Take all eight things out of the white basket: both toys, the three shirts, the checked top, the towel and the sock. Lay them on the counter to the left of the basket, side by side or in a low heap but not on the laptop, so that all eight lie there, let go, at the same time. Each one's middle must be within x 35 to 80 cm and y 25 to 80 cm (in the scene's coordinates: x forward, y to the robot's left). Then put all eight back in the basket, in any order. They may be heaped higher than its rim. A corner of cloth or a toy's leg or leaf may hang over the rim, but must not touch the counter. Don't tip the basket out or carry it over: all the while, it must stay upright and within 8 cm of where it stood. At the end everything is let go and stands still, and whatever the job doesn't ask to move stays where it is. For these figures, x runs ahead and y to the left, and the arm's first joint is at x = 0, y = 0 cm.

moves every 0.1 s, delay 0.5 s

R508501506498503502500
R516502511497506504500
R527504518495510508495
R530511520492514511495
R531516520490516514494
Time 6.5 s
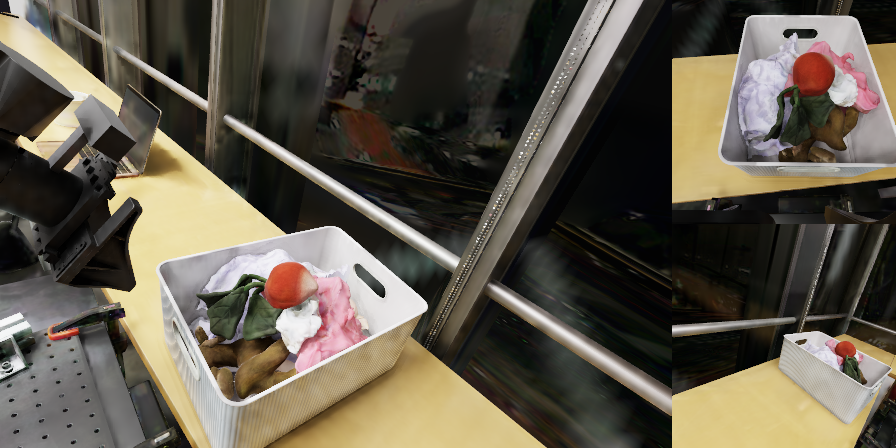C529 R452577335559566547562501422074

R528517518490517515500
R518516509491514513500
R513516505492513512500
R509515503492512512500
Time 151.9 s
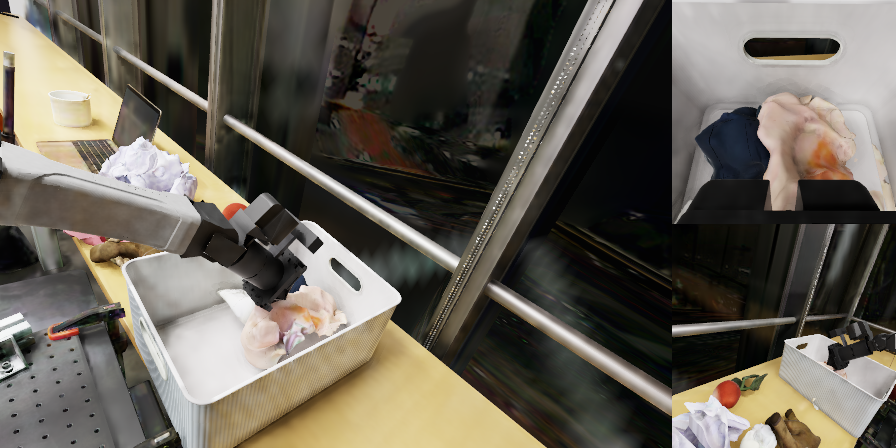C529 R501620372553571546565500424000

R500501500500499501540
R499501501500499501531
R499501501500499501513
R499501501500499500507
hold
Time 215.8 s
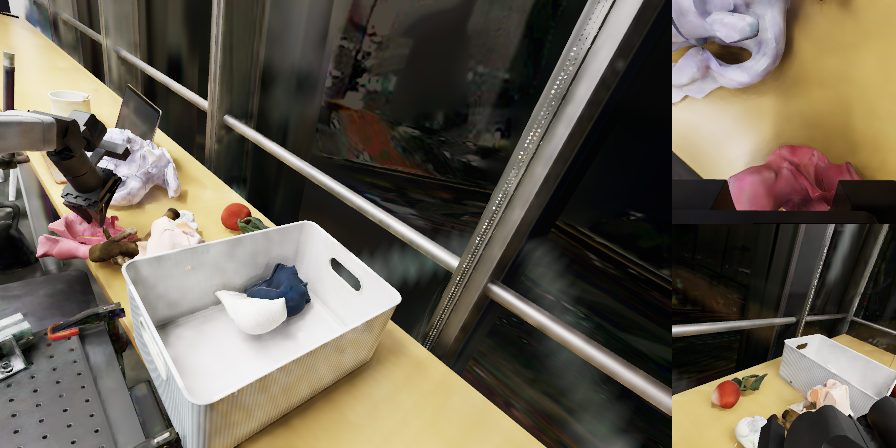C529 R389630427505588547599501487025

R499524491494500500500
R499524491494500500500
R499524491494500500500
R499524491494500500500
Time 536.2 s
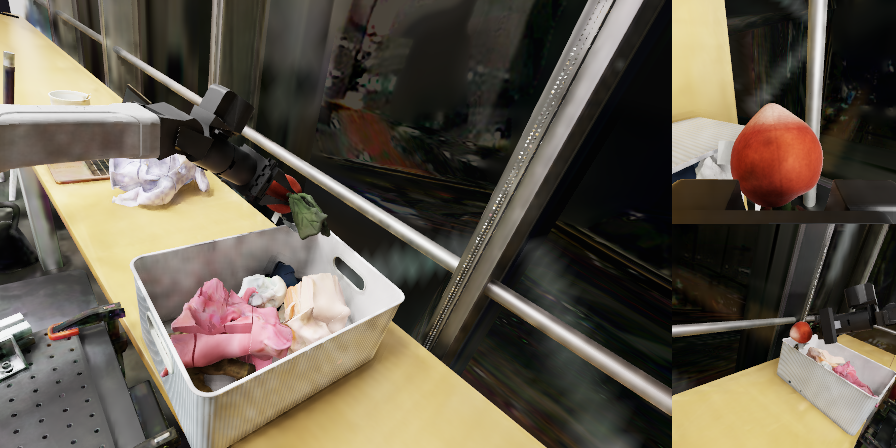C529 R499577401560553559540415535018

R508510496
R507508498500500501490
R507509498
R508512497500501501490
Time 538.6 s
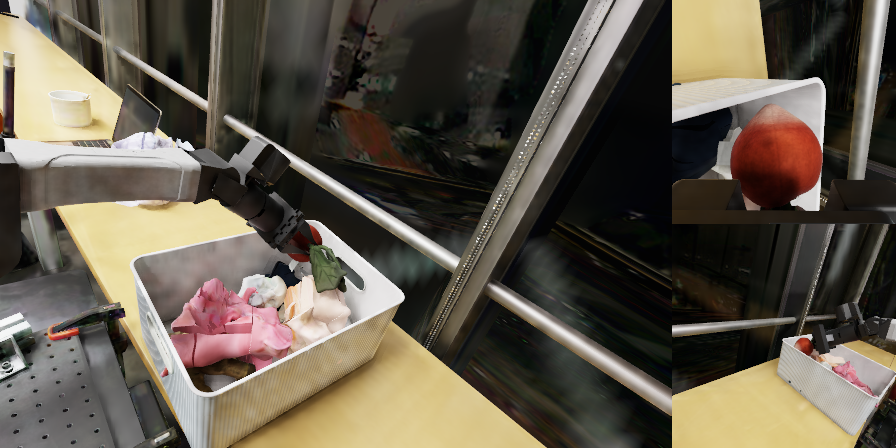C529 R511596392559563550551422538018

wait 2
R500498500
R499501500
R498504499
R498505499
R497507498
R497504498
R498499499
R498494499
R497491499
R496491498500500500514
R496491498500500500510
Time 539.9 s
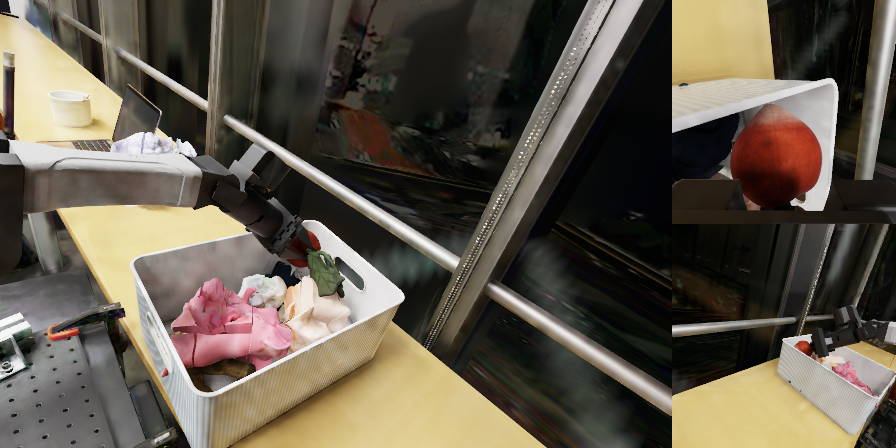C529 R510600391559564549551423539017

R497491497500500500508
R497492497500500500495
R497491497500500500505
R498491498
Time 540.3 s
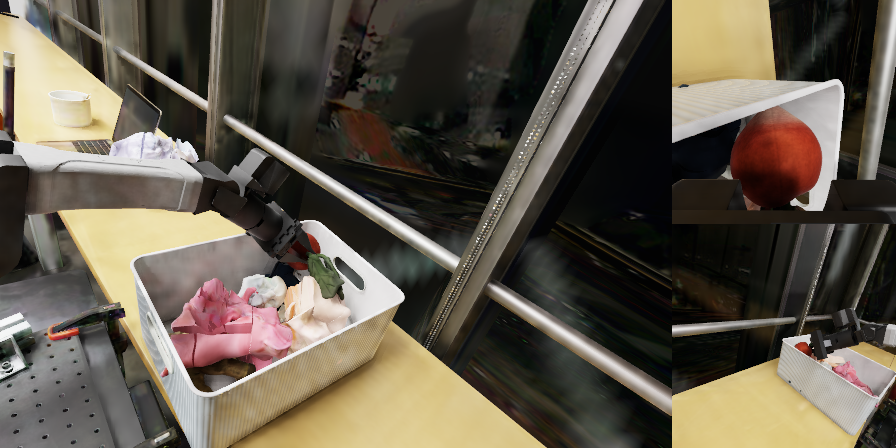C529 R511601392559564550551423538018

R499493499
R499498499
R499501500500500500518
R500502500500500500518
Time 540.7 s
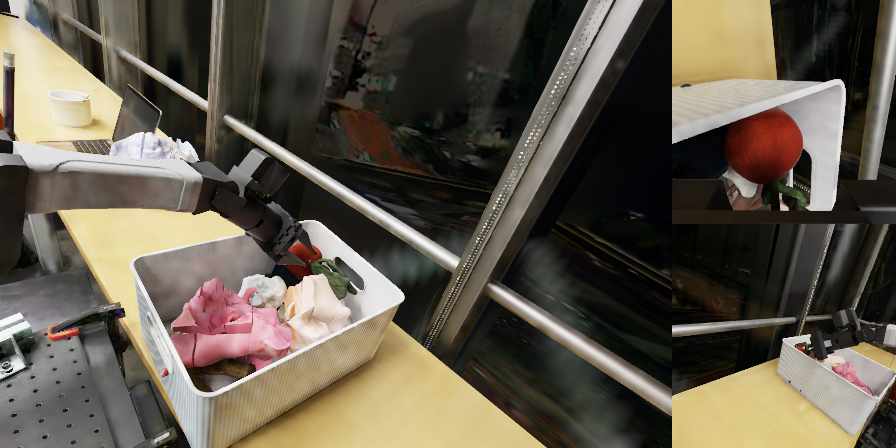C529 R510601391559564550551423538027

R500501500500500500508
hold
hold
hold
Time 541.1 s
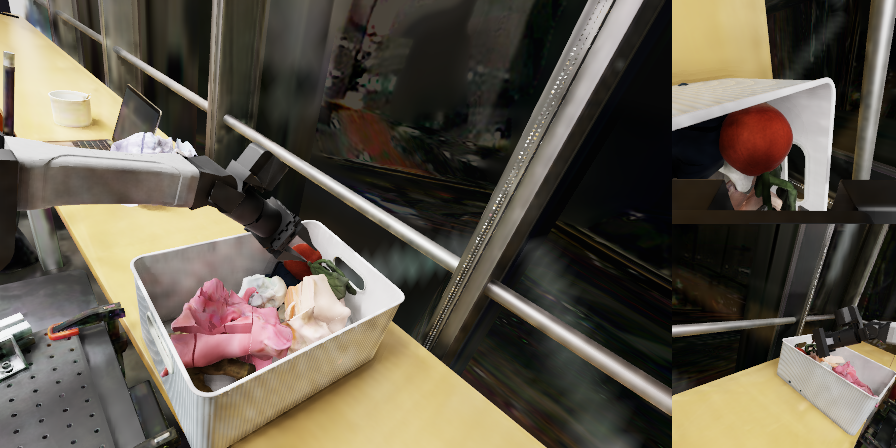C529 R510599391559563550551423538031

hold
hold
hold
hold
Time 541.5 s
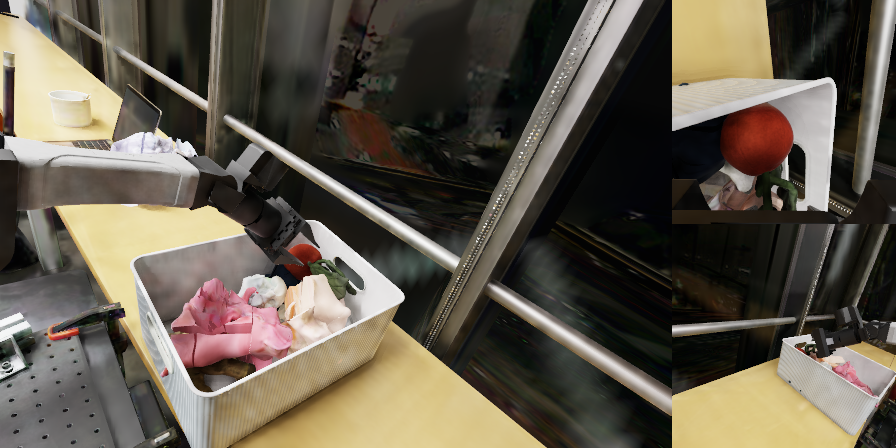C529 R510599391559563550551423538043

hold
R495490495
R489480490
R478466488503502502500
R470453488507505504500
R463453495512508508510
R456461502515510513510
R452480512514509516509
R452497516512509518500
R458505517510508517500
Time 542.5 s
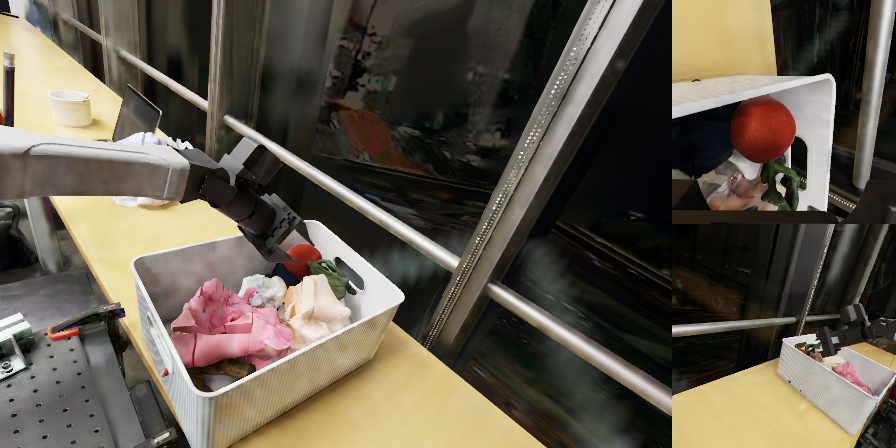C529 R505592387559564550553423536043

R460505519510507516500
R461501520510506514500
R460496522512506513500
R471494516509504509500
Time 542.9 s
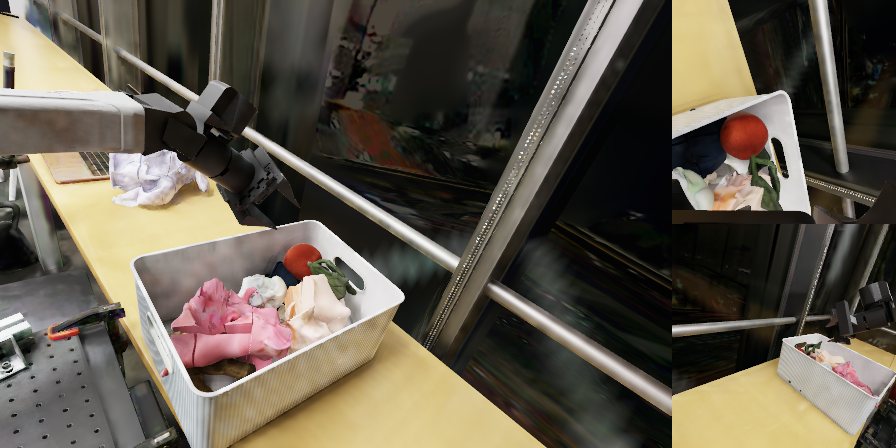C529 R492578389557561556562424520057

R470495518509504509506
R469499519509504511506
R464502523509504513500
R470502519507503510500
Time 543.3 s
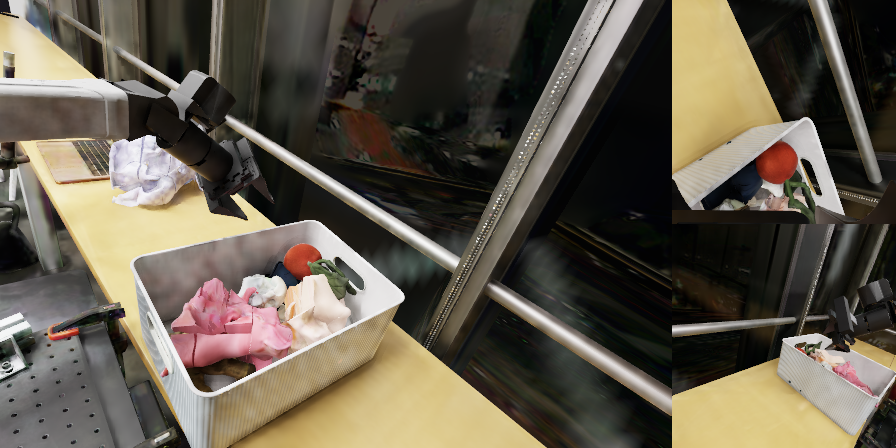C529 R480581395550564558573433511057

R469501520507502510500
R469501522508503511500
R464501525509503512500
R472500521507502509500
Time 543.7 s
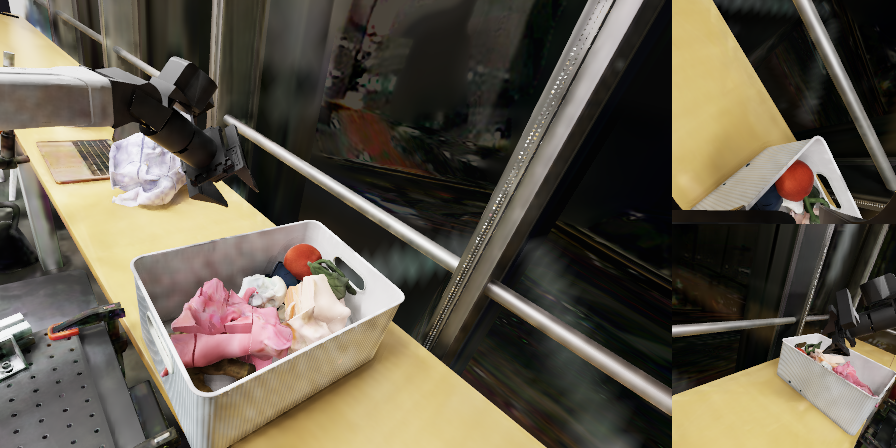C529 R472579400547563562578437504064

R470501523507502510505
R469503524508502511505
R465505527508502512500
R473507523506501509500
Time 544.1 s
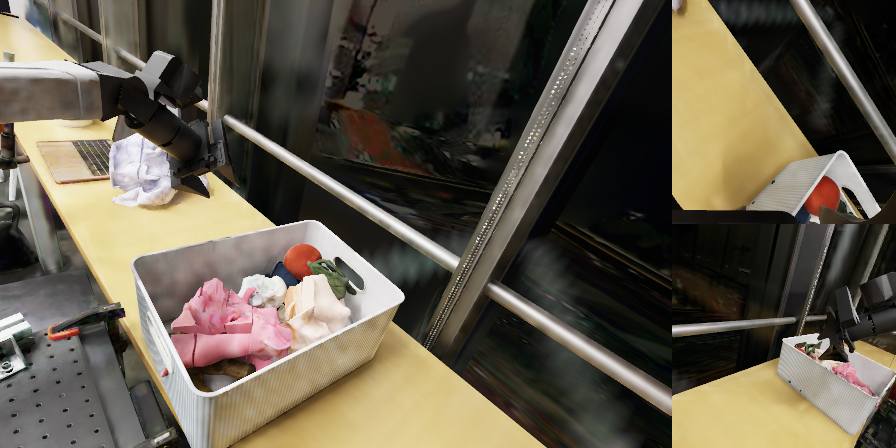C529 R462581406542563565584445499063

R471510525506501509500
R470513527507501510500
R466517530507501511500
R473518526505501509500
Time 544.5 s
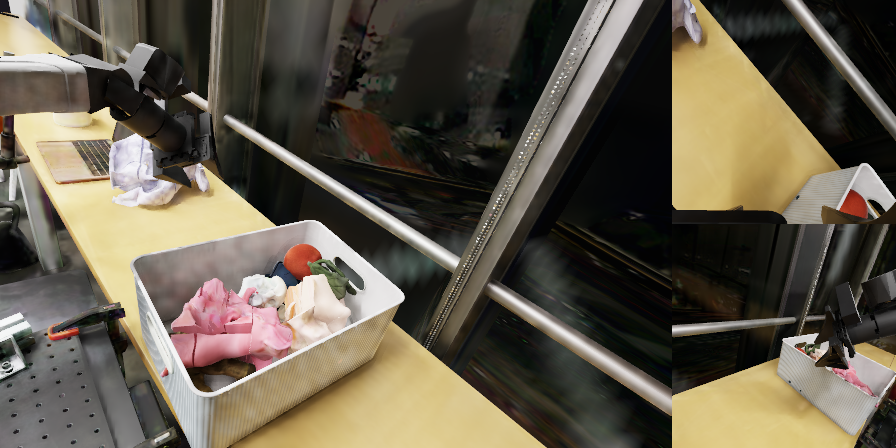C529 R451581411537563569589454494069

R471525526504500510500
R471532526503500510500
R467538528502500511500
R473535524501500509500
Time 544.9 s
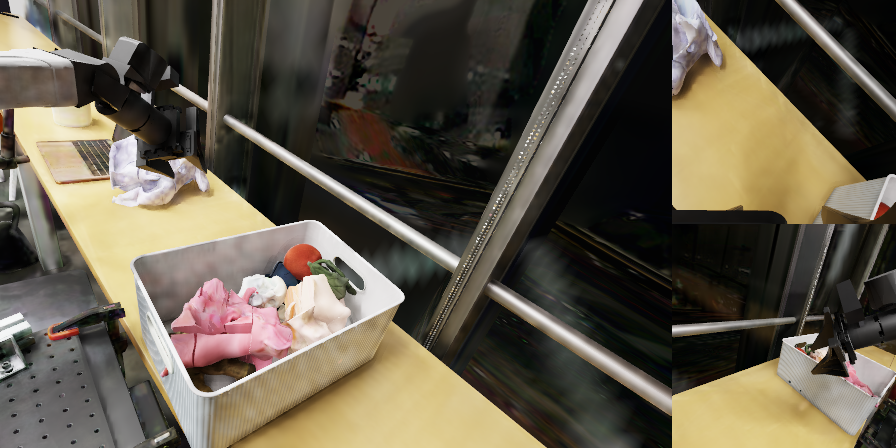C529 R443580416533561572592461492069

R471537525501499509500
R470539525501499510500
R467542528501499510500
R474539523500499508500
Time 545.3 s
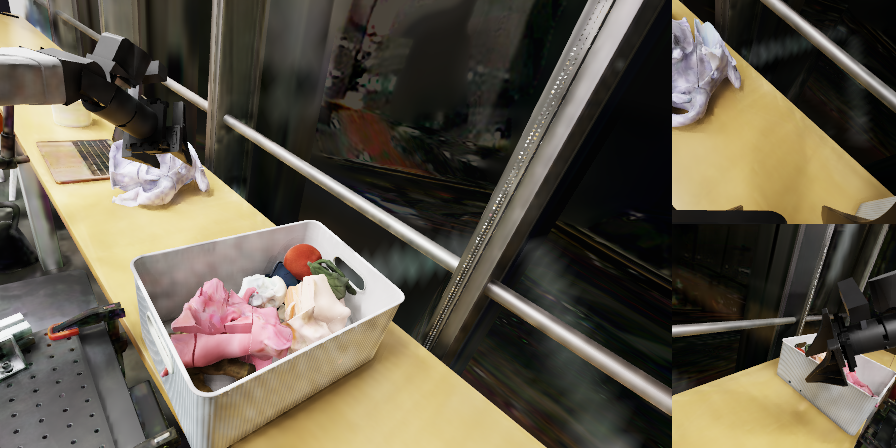C529 R433581422527558577595470490069

R471541523500499508500
R469541523500499509500
R466542527502499510500
R472539523501499508500
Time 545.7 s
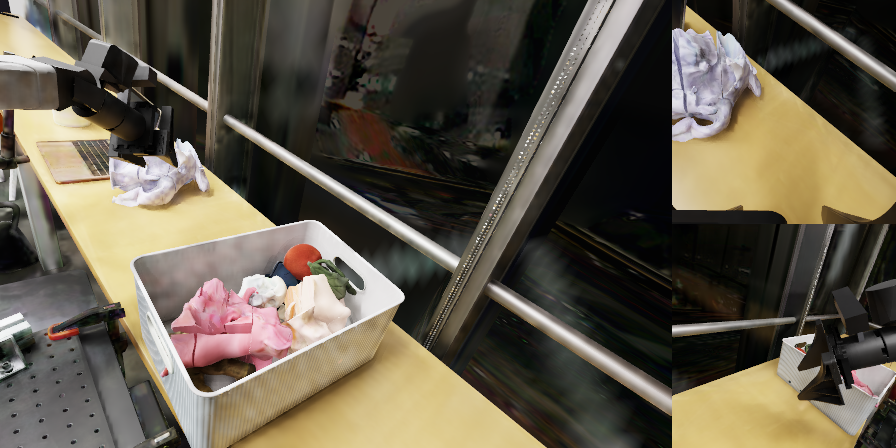C529 R424586427522557579597477490069

R470541522500499508500
R472540522500500508500
R472539522500500508500
R473537521500500508500
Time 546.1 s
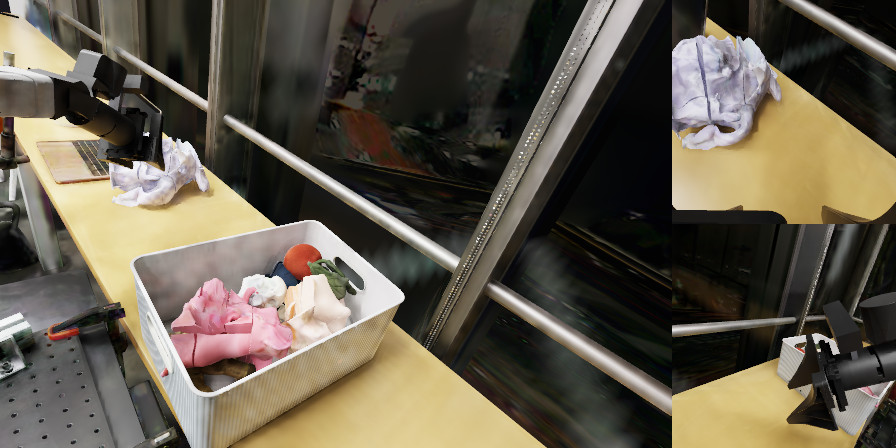C529 R415591433516556581598484491069

R477534518499499507500
R481529517500500506500
R485525516500500505500
R487521515501500504500
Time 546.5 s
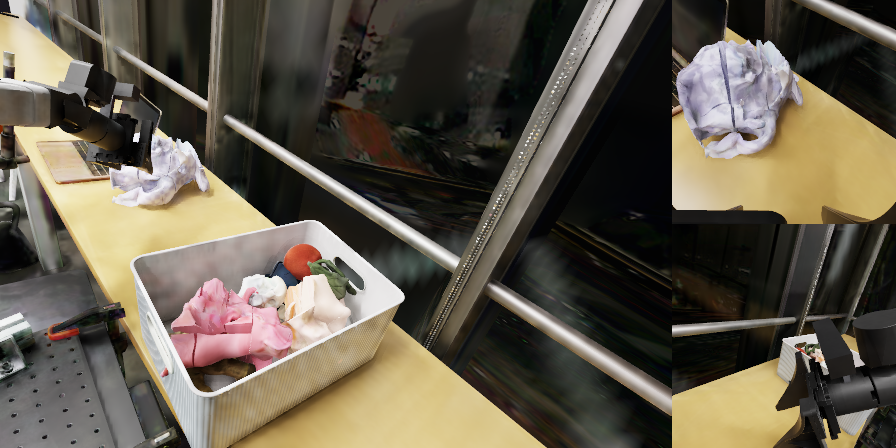C529 R407596437512556582599489493069

R487519515501500503500
R488518515501499503500
R488519515501499503500
R488521514500500503500
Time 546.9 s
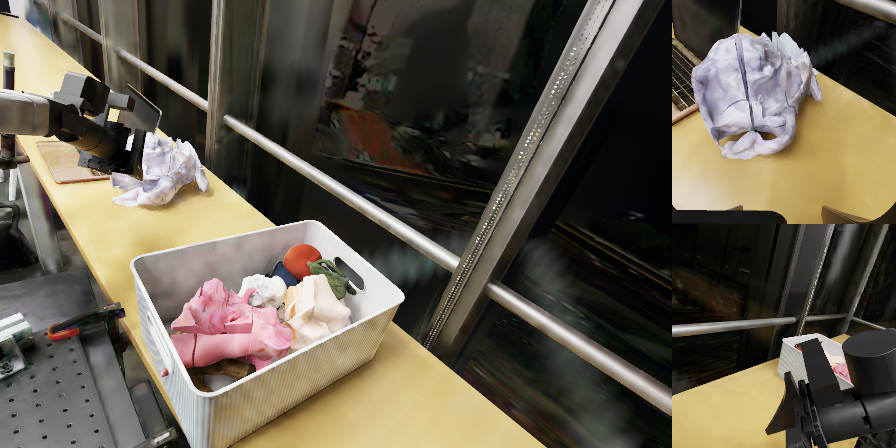C529 R400602439508557582600495493069

R490520513
R491518512
R494516511
R496515509
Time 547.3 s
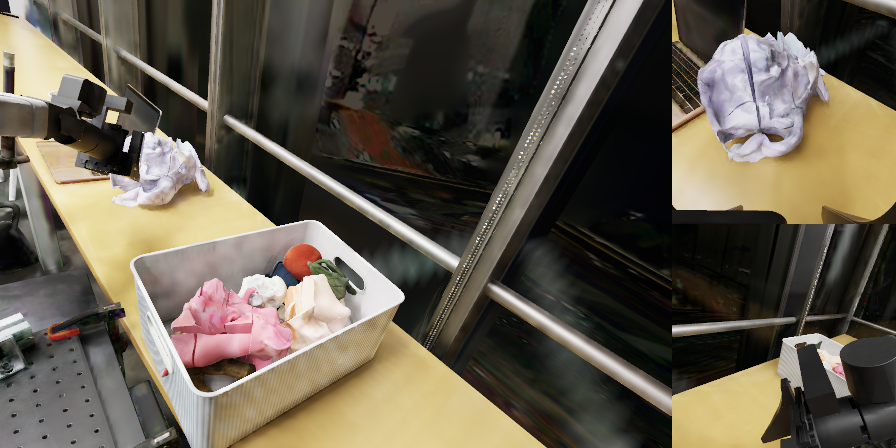C529 R398603441507556583600497494069

R496516509
R497516509
R497516507
R497512503
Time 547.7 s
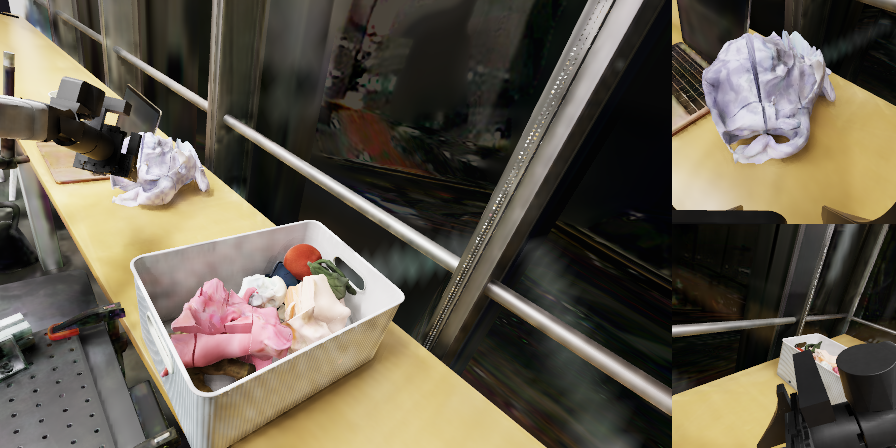C529 R396605442506556583600498494069

R498505501
R499498501
R501496501
R501497501
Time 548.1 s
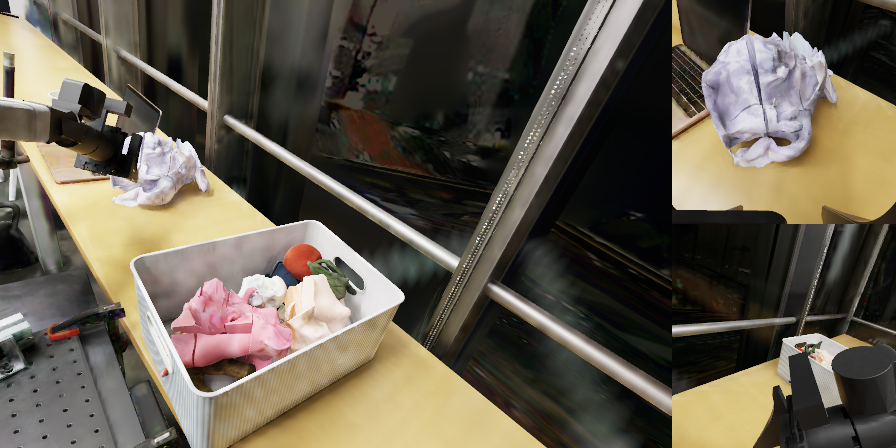C529 R396606444506556583600499493069

R501497500
R501497500
R501497500
R501497500
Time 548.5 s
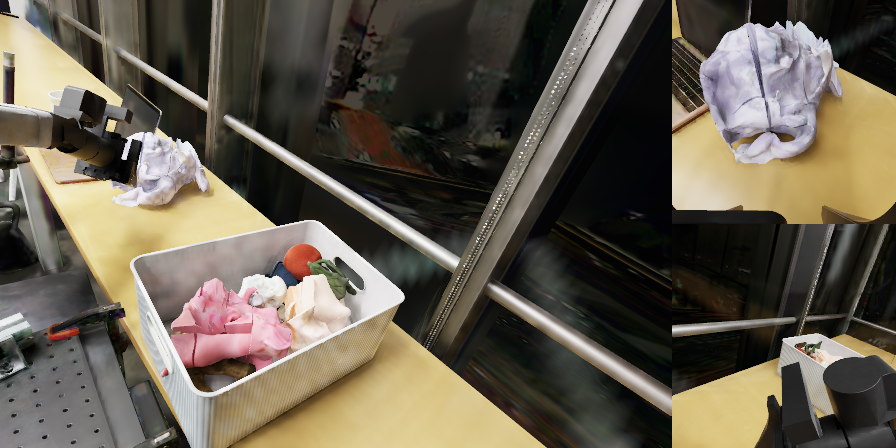C529 R395609444505557582600500494069

R501497500
R501498500
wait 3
R498501501502502504500
R496503503503504509500
R493506505504506514500
R491512504504508518500
R488518504504509521500
R487522504504510523500
R487521505504510525500
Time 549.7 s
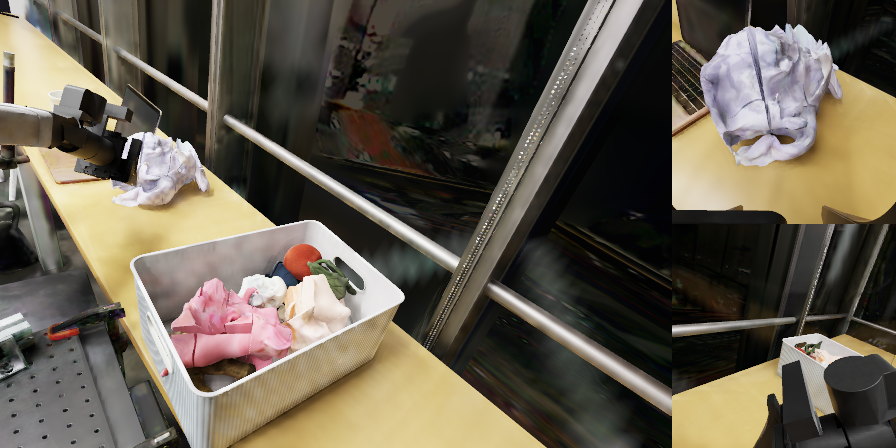C529 R395608445505556583600501493069

R487520506505510525500
R486521507504509526500
R486525506504509526500
R487528506503509526500
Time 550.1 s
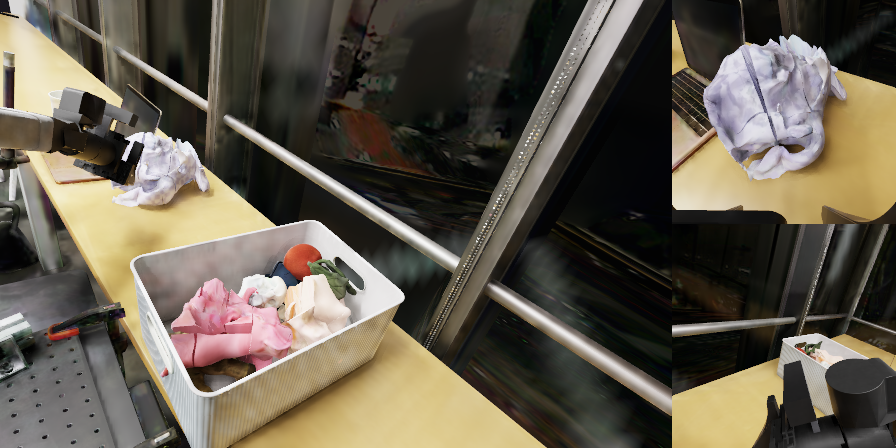C529 R392609447504551586597520484069

R486530505502508527500
R487529505502508527500
R487528504502508527500
R487526504502507527500
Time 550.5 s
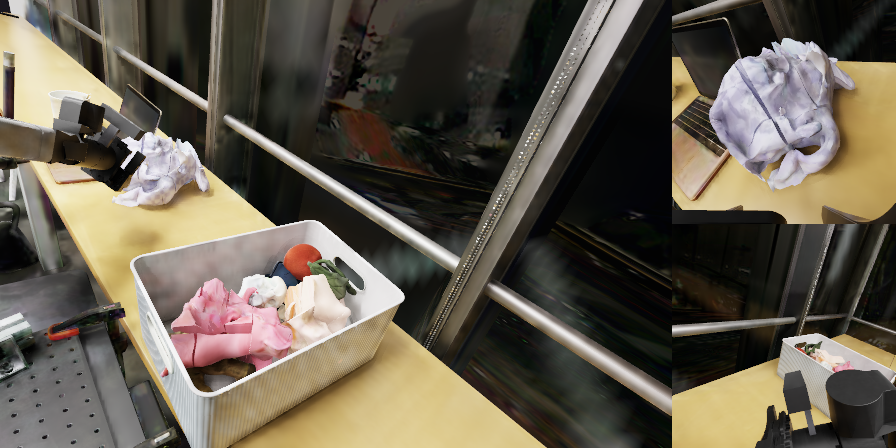C529 R389610449501545589589540479069

R487525504502507526500
R490523502501505520500
R491522501500504517500
R491522500500503516500
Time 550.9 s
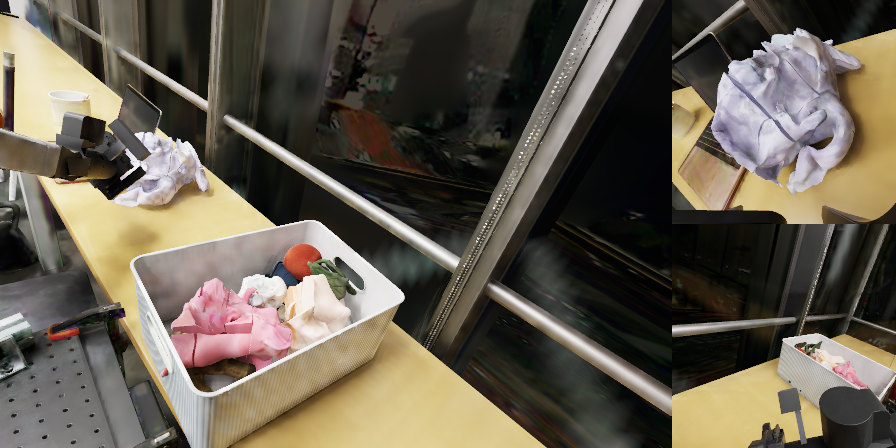C529 R385614452498540592573564474069

R490522500500503516500
R491523498499502513500
R490526497498502513500
R489527497498501513500
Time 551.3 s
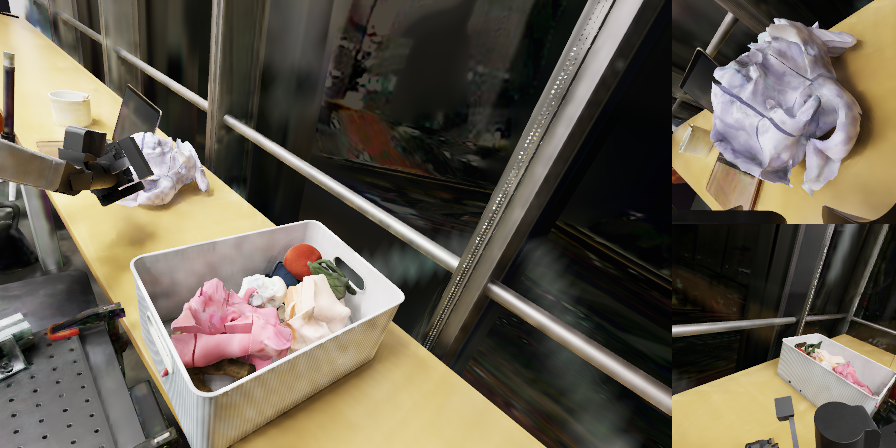C529 R383616454497536593556578472069

R490526497498501511500
R491525496497500508500
R492524494496499505500
R493522494496499503500
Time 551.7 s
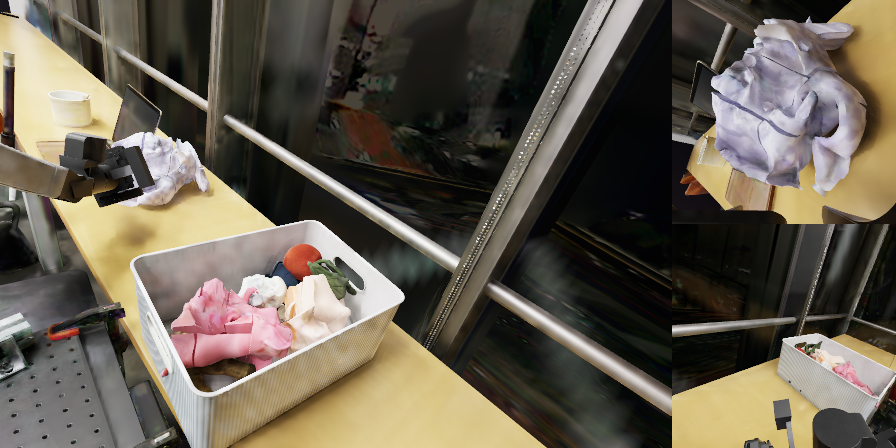C529 R381617456496532595545585474069

R493521494496499502500
R494522493496499502500
R495521494496499501500
R496517495496499501500
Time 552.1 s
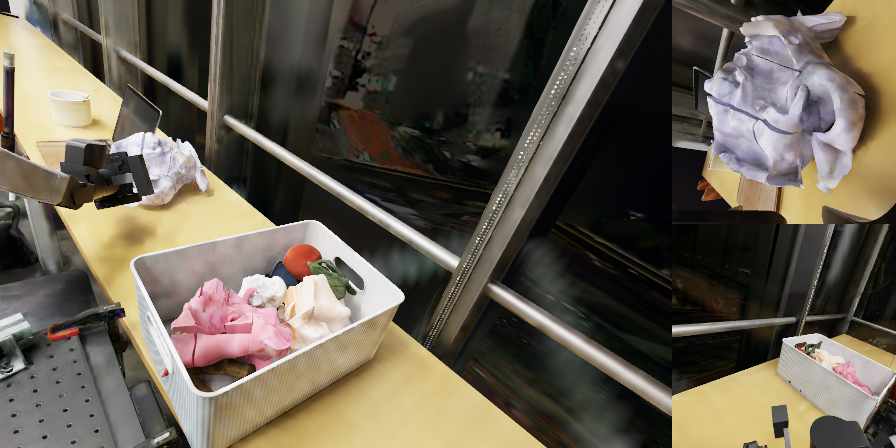C529 R381618457495530595538589474069

R499509498
hold
R501496500
R501497500
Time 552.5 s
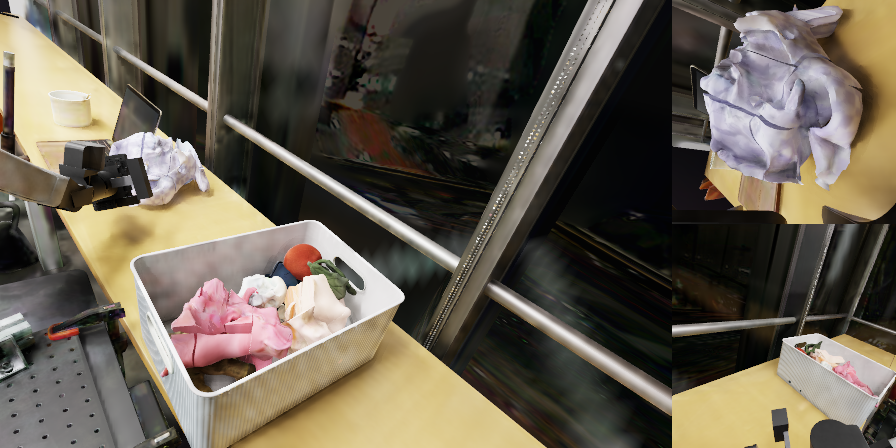C529 R379621456494531595536589473069

R501497500
R501497500
R501497500
R501497500
